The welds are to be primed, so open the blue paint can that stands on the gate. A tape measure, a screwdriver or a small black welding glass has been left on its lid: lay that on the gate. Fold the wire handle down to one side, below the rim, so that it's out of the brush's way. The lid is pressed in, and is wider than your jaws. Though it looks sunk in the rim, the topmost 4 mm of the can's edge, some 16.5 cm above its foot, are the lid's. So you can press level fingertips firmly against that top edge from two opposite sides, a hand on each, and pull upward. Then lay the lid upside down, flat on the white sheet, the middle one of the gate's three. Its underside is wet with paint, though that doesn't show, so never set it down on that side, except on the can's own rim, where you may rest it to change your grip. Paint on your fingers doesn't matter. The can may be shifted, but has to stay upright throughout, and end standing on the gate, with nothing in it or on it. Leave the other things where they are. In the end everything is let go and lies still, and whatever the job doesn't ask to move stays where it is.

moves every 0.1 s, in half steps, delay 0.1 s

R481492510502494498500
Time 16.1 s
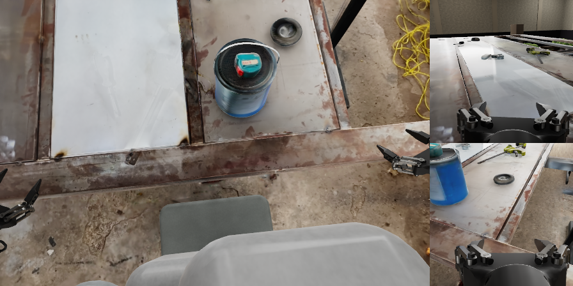C572 R612680309464560572589499545090e619643166 L386676289528527592596501471090e426696171

R464484521504488496500
R443474533507482493489e534458527
R432468540507480491489e543444536
R410468545505472488483
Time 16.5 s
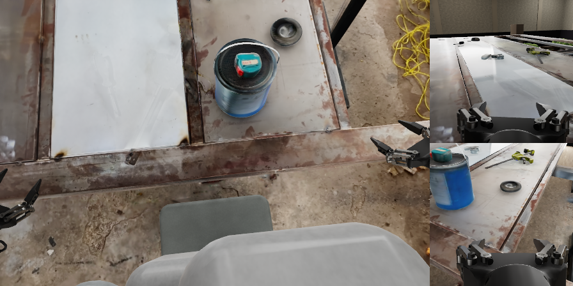C572 R603675315460558571584493553082e624639172 L386676289528527592596501471090e426696171

R395458555509466487488
R384450564511464485483e568466598
R382448566511464485488e567460614
R378454562509462485482
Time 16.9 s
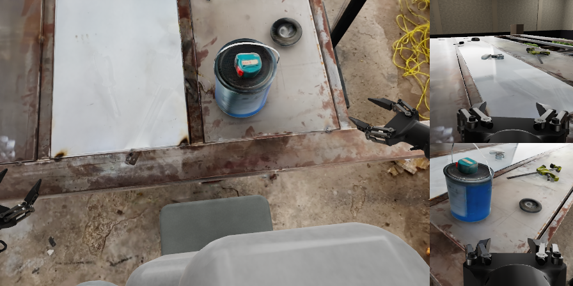C572 R583665327451558565569481570063e635633189 L386676289528527592596501471090e426696171

R380454562509464487487
R382450564511464487482
R382448564511464485488
R380448564511464485483
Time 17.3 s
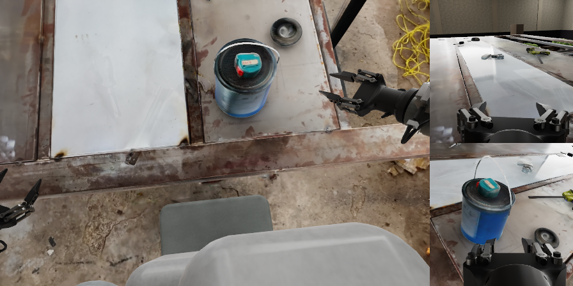C572 R561657340442560556549470582042e644630217 L386676289528527592596501471090e426696171

R378446566513462487488
R378446564511462487482
R378444564511464487487
R378444564513464489483
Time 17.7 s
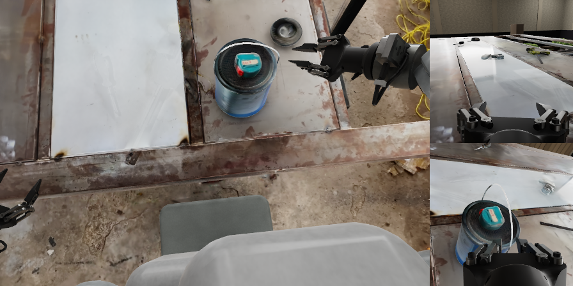C572 R542648351437562547527461588025e643628245 L386676289528527592596501471090e426696171

R378448562511464489488
R389484553509472491490
R396516543507478493495
R429550512502490496500
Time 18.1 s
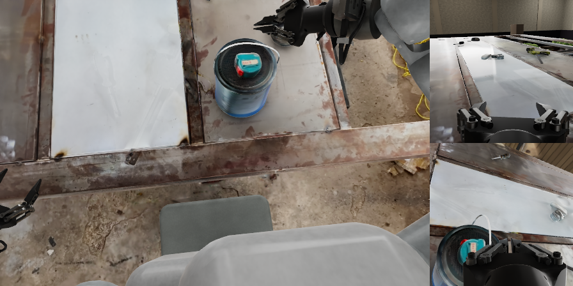C572 R518642364432563537503452588005e633625272 L386676289528527592596501471090e426696171

R453560488
R483542460496500502500
R502516450496500504500
R510500457
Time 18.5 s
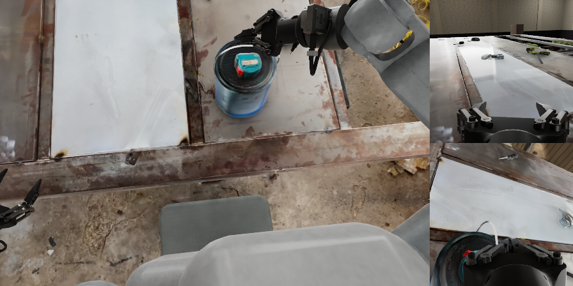C572 R513649359431563536503453588004e632626274 L386676289528527592596501471090e426696171

R509500465500502504500e521492464
R506500480e514490477
R507500493
hold
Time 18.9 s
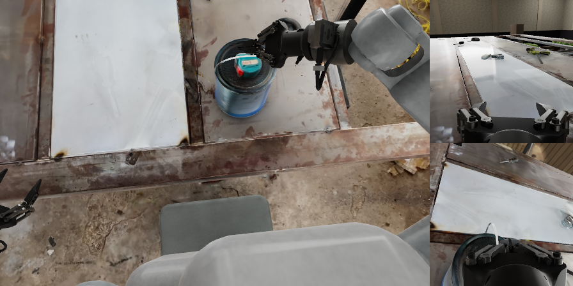C572 R514649354430562537505453588004e635625269 L386676289528527592596501471090e426696171

hold
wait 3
R501504486500502504500
R505508470499504508500
R511522447497504514500
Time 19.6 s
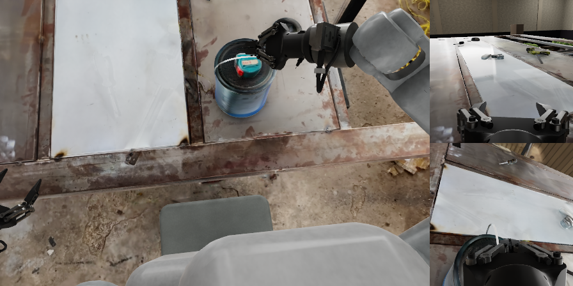C572 R514649351429559537507453588004e637626264 L386676289528527592596501471090e426696171

R516530433494506520500
R520548431492508521500
R520560435494510522500
R519574445492510521500
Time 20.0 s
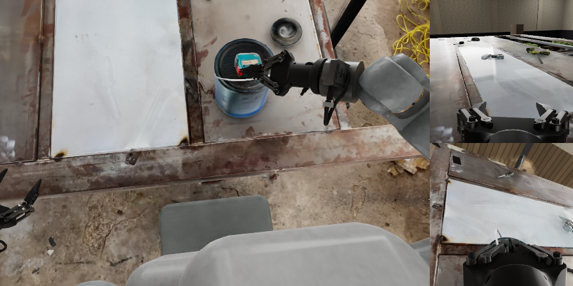C572 R515655339421547540518457588004e643629249 L386676289528527592596501471090e426696171

R516582451490508523500
R515590465488506521500
R512596475488506519500
R509594491491506517500
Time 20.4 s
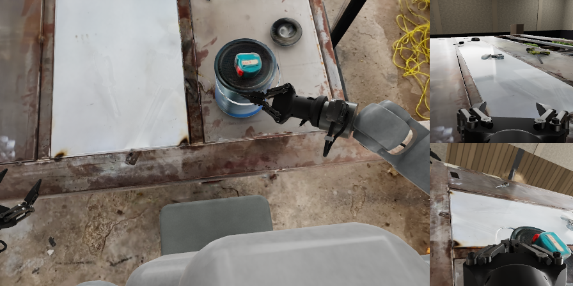C572 R517669332416535541529464589004e645629237 L386676289528527592596501471090e426696171

R506596501491504513500
R506532495486496503511
R509472485480488494511
R518422481481484488526
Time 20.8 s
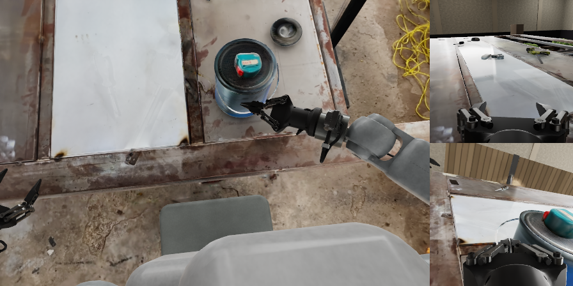C572 R518676329413535535527476593011e645629238 L386676289528527592596501471090e426696171

R519382490483484489521
R517380513487484489530
R512400529489484491520
R505432555489484491529
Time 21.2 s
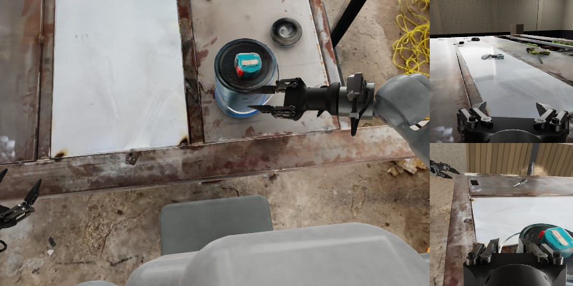C572 R522657329414547518514488598045e643629244 L386676289528527592596501471090e426696171

R502456574489486493520
R498480592489488493529
R496492600487488493520
R495498580491490493519
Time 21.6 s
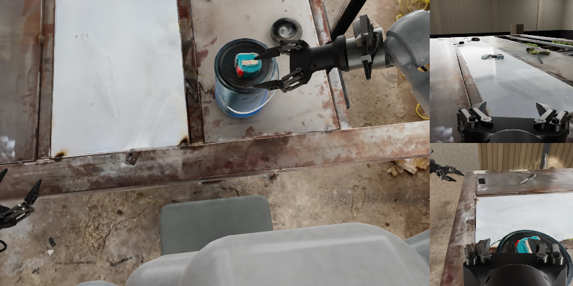C572 R523652342415552507505496600074e639628261 L386676289528527592596501471090e426696171

R493500558494494496510e465474563
R494500526496496498505e482478529
R497498510
hold
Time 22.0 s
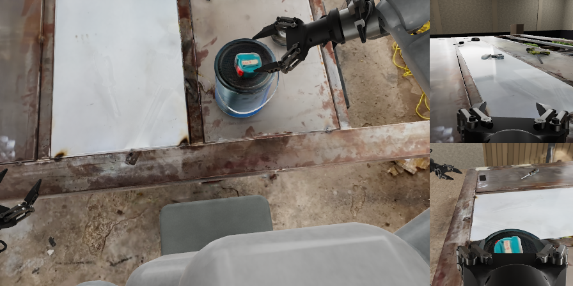C572 R523652351416555501501500600088e633625273 L386676289528527592596501471090e426696171

hold
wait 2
R496518500
R492534499
R488552497
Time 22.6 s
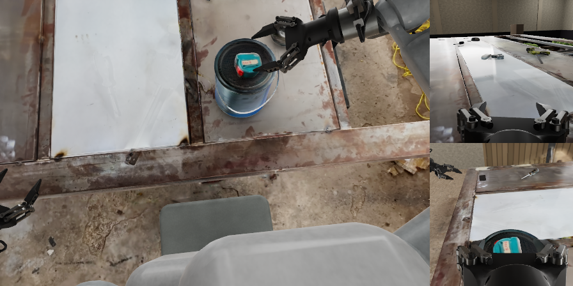C572 R522655352416555501501499600088e632626273 L386676289528527592596501471090e426696171

R486558497
R490548497
R496534496
R498516498500500500460
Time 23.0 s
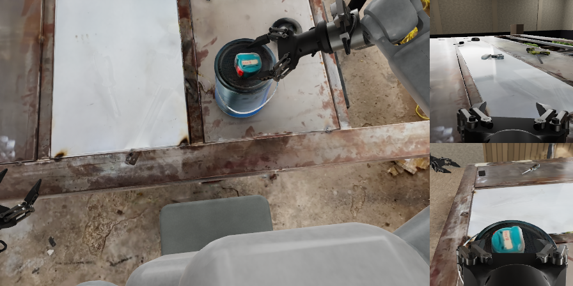C572 R520663352416555501501500600088e632627273 L386676289528527592596501471090e426696171

R500508498500500500460
R500502500500500500463
R500502500500500500482
R502502500500500500485
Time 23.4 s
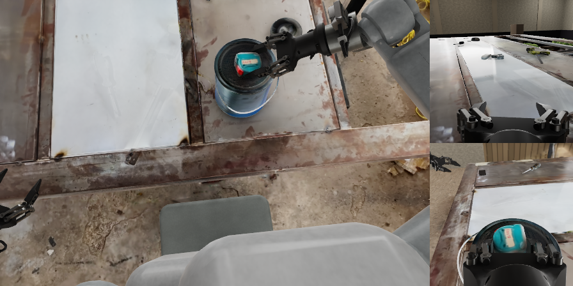C572 R520664351416555501501500600056e632628273 L386676289528527592596501471090e425696171

R502502500500500500485
R500502500500500500485
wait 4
R506488501 L513494513500504502500
R512474501 L526488526500510504500
R544460506502512500490 L541482540499516506494e453470486
R573450512504524502490 L546482544499516506494e441460481
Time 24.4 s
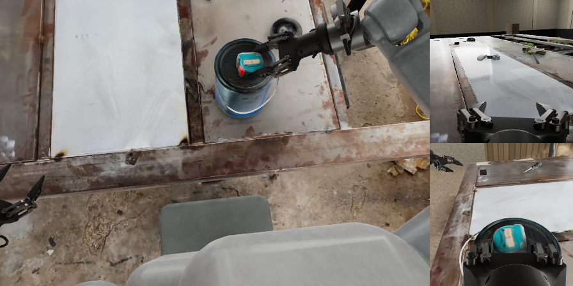C572 R522663351417555501502501600056e633628271 L389674292532527591594502467089e422695172

R609464513504538502490 L565482558497522508489
R629484513502546502490 L578472571497528508492
R640500510502548502490 L586464579499532510488e394452541
R640506510502550500490 L583464581499532510491e388438549
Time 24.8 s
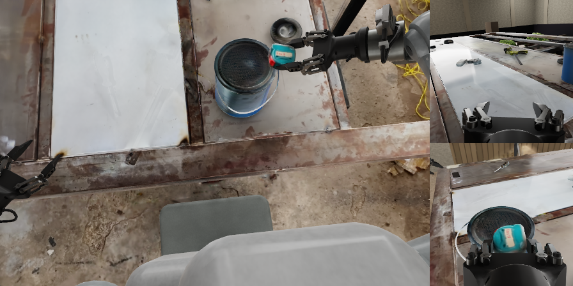C572 R543659354420555524528500596056e641628254 L403668305544530584587507452077e407688175

R606550505500538500490 L584474577497530512487
R572588502502526502490 L582470579499530510491
R533624495498512502490 L584468579499530510488
R509634491 L579468581497530510492e396380592
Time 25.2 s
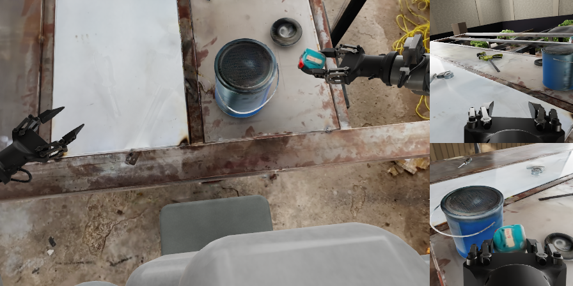C572 R563675356428554544551498586056e645629237 L422661323561535571572514432061e383670192

R497632494 L579468581497530510488e396334592
R496628496 L573474580497528514491
R494600496 L547482560497522514488
R494550496 L532492549495514510492e496198572
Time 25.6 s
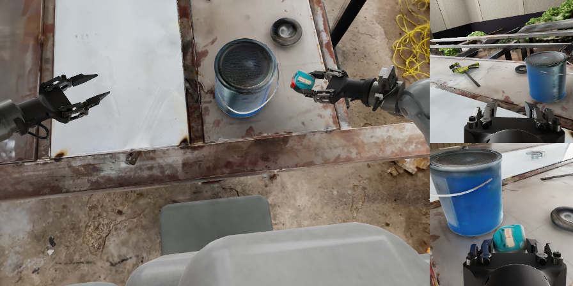C572 R563700355428555543551499586056e645629239 L438652338573538557555518418047e368633211

R496534502 L551498563495518512495e534270619
R496526506 L555498559495520510495
R498526502 L546488554497518508500
R496506504500500500530 L533488543499514506494
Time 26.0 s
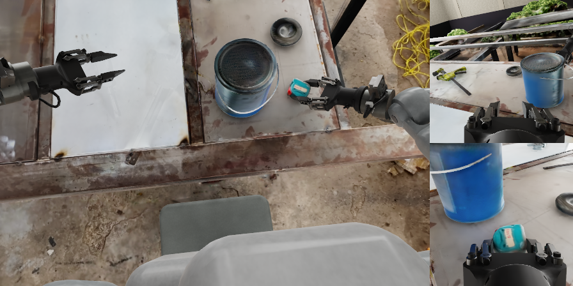C572 R563705355428555543551500586056e644629241 L448650347576544548544519412041e371596227

R498498504500500500530 L531486539499512506500
R498496502500500500524 L516492521500506502500
R498496502502500500507 L503496508e501504508
R498496502
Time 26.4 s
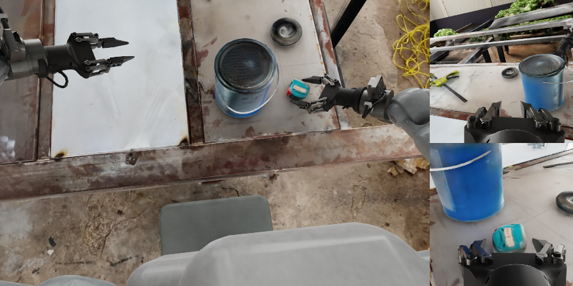C572 R563706355428555543551500586084e644629242 L453648353578546542537520409036e376589238

R498496502
hold
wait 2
R502482500 L512506501491496491500
R504468498 L524510502481492482500
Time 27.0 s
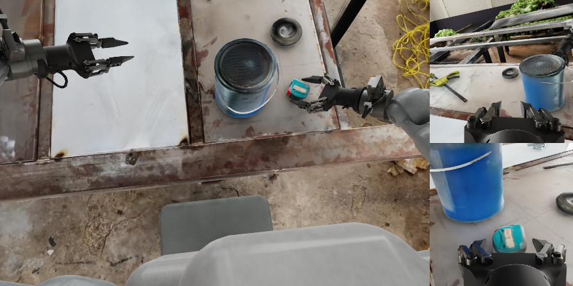C572 R562705355428555543551500586084e645629240 L454648353579544542539516409036e376591239

R504430496512496497494 L540520501470488471493
R504402494525494492494 L550522502463484465493
R494410498550490484480 L564532501454480456490
R484432501568486478483 L574534502448478447493
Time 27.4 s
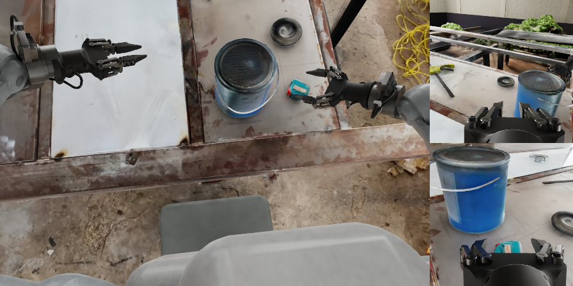C572 R563692355429552548547484587077e645628235 L461651355584536542549487414029e376593243

R475454492570484478472 L578540499444478445490
R475462490570484478481 L576540500442478447493e497554540
R475468490568484476472 L578538499444480447490e499556540
R473468492568484476481 L578536499444478445493
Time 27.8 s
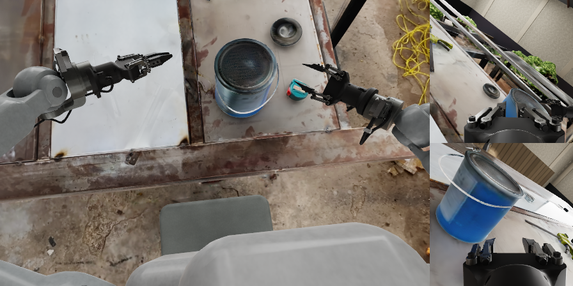C572 R557679356430531565528428564043e646627227 L478658356587516547544431443017e376603253

R468468493568484478472 L578538499444478445492
R464470493568484478481 L581536497444478445495
R446474499564484479481 L571536496452482452500
R433480504558486481490 L565530493457486458500e504576526
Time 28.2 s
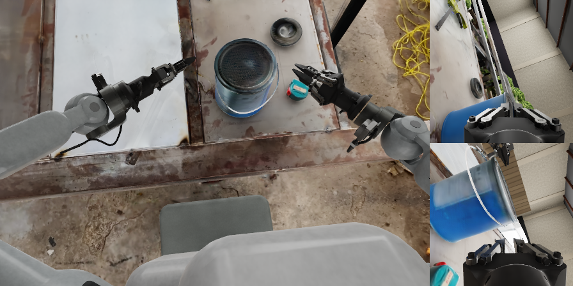C572 R550670356426508567508402520013e645627230 L492665358581503558517403482007e378615260

R441488505539490485488 L549520496468488469494e488604499
R456496502523492492494 L536512497476490476494
R480500502510496497500 L516504499487494485500
R492506501 L506498499497498494500
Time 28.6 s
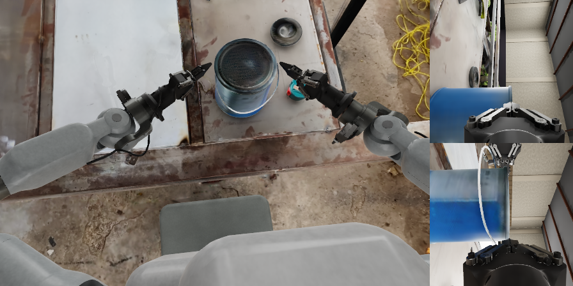C572 R541667356423499564500400499000e645629237 L500668357578500563500400500000e377630261

R500506502
R502504500
R502504500
R502504500
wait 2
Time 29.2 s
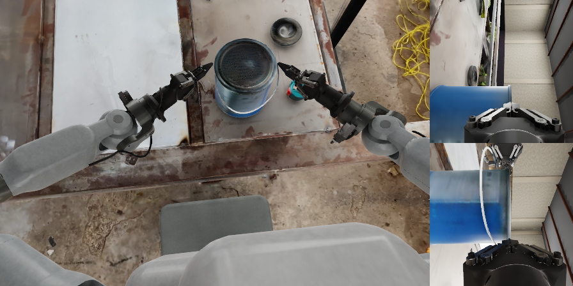C572 R541668356423499564500400499000e645629238 L500668357577500563500400500000e377632261

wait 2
R496500498 L504504496
R492498495 L510506495
R489498493 L513504491
R489500493 L511502491e498518496
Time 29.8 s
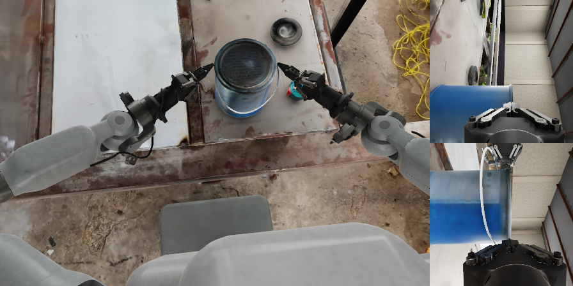C572 R541668356423499564500400499000e645629238 L501668357577500564500400500000e377632261

R487500491 L511502491e499520494
R485500489 L511500489
R479500486 L517500483
R472498480 L526498476
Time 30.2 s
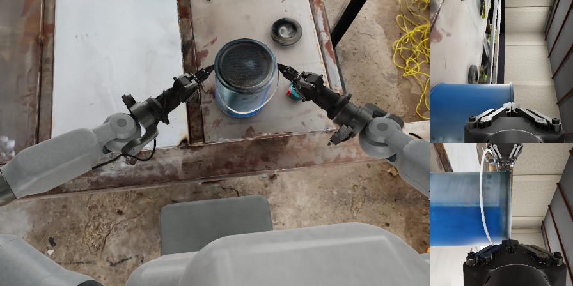C572 R540668356424499565500400499000e645629238 L501669356576500565500400500000e377635261

R462496473 L537498469
R451494466498494502500 L546496460500508500500
R453494466498492502500 L546496460498510500500
R455494468498488502500 L543496462498512498500
